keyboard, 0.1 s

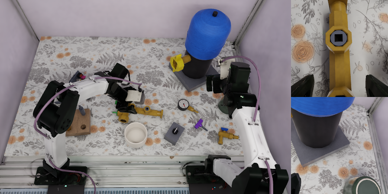R 340 714 505, 14 58 80, 97 -25 1, 93. L -8 894 454, 62 78 -10, -18 2 -98, 58. Camera 956, 3 87 49, 100 -4 0

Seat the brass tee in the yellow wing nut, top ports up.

L> d3 f4 x1
